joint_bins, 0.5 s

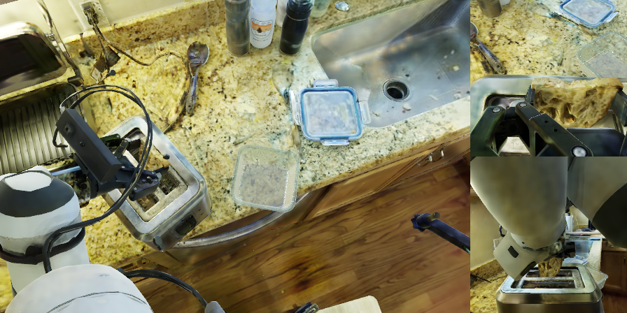R joints 27 0 4 -129 -58 109 -55, 519 96 235, 36 -71 -60, -89 -46 0, 78. Camera 216 6 883, 37 -10 -92, -26 -97 0

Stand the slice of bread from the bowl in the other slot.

127 131 127 125 132 138 129 226
